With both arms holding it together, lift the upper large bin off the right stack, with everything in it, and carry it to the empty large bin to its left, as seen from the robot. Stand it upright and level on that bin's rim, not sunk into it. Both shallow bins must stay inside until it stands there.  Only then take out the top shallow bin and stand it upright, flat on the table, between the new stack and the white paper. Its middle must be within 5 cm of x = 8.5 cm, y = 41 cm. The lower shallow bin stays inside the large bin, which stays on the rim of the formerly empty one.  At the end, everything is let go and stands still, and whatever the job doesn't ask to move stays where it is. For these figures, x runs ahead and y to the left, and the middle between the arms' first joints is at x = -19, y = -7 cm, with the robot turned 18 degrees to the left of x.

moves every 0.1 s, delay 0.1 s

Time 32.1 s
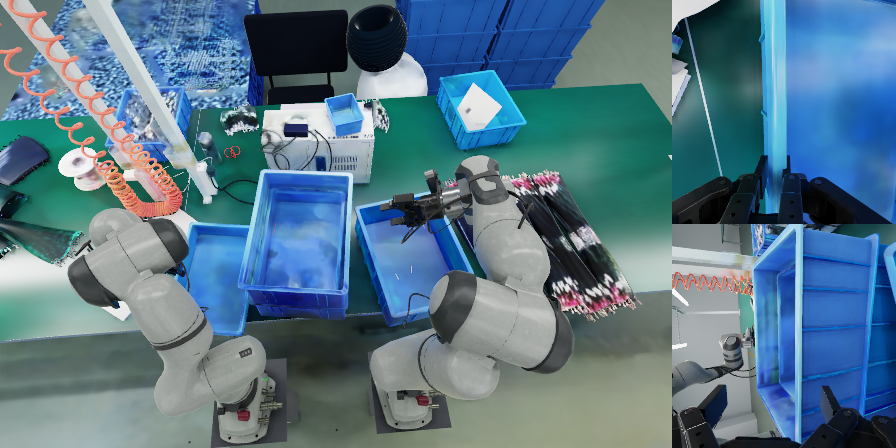C561 R532734385410543507542590497088e562644284 L351816372532595498595468494017e394666323

L501514498
L501512499
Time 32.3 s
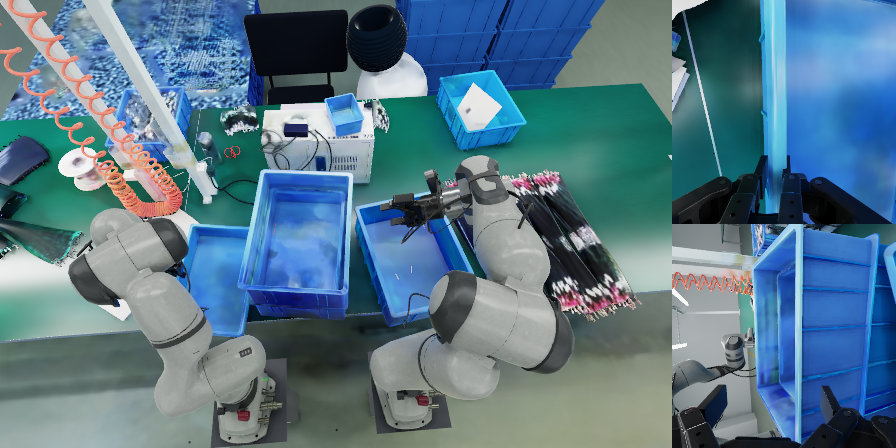C561 R532734385410543507542590497088e562644284 L351819372532595498595468494017e393668324

L501507498
L501505499
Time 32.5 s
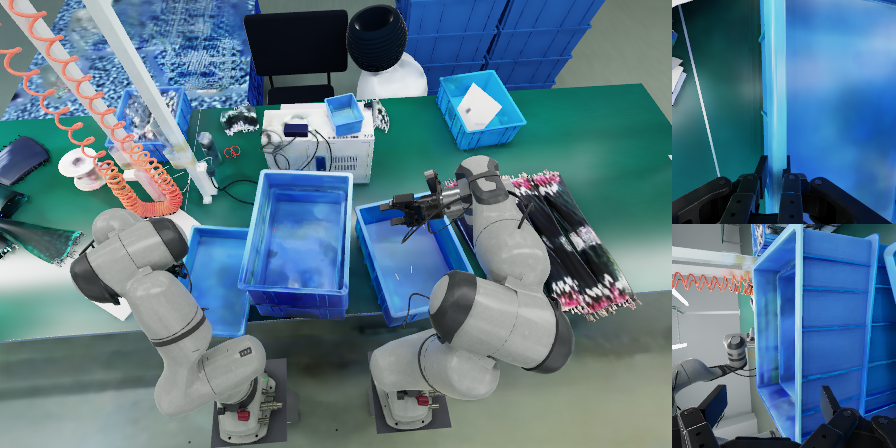C561 R532734385410543507542590497088e562644284 L351821372532595498595468494017e393669325

L501506498
L501509498
